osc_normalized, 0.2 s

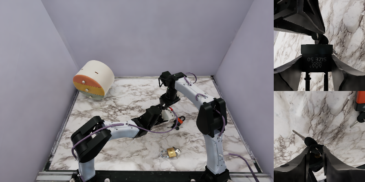R 390 -107 106, 8 -2 -100, -85 -52 -6, 26. L 352 -57 100, 74 -52 -43, -67 -45 -59, 54. Camera -106 35 824, 66 3 -75, 1 -100 -3

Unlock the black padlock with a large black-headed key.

[0.010, 0.005, 0.003, 0.007, -0.011, -0.002, 1.00, 0.000, 0.001, -0.002, 0.002, 0.008, 0.000, 0.73]
